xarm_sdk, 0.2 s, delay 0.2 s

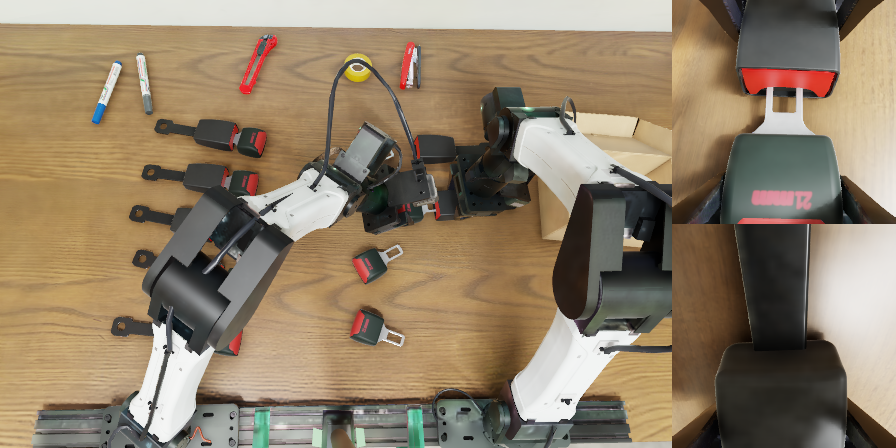R 364 -220 22, -4 18 -98, -100 -8 2, 50. L 356 -125 18, 8 -67 -74, -99 -11 0, 51. Camera 60 28 788, 33 -4 -94, -2 -100 3
right.set_servo_cartesian([364.0, -219.6, 22.0, 178.6, 10.3, -85.7])
right.set_gripper_position(446)
left.set_servo_cartesian([355.9, -125.3, 17.5, -179.8, -42.7, -83.7])
left.set_gripper_position(456)

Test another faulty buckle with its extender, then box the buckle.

right.set_servo_cartesian([362.5, -211.6, 22.2, 178.7, 11.8, -85.2])
right.set_gripper_position(56)
left.set_servo_cartesian([355.0, -146.4, 23.2, -180.3, -46.2, -85.4])
left.set_gripper_position(81)
